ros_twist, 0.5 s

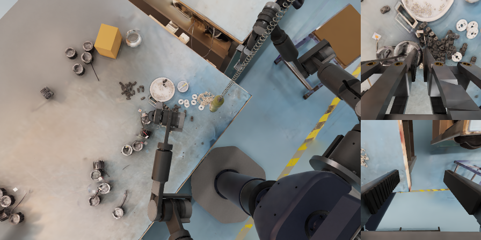R 447 -418 115, -6 -1 -100, -2 -100 1, 74. L 586 -1 65, 13 -12 -98, -70 -72 -1, 9. Camera 398 109 1376, 8 -11 -99, -76 -65 1

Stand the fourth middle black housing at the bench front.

right_twist: {linear: {x: 0.000, y: 0.000, z: 0.000}, angular: {x: 0.00, y: 0.00, z: 0.00}}
right_gripper: {position: 0.074}
left_twist: {linear: {x: -0.218, y: 0.117, z: 0.015}, angular: {x: -0.01, y: 0.00, z: 0.21}}
left_gripper: {position: 0.000}
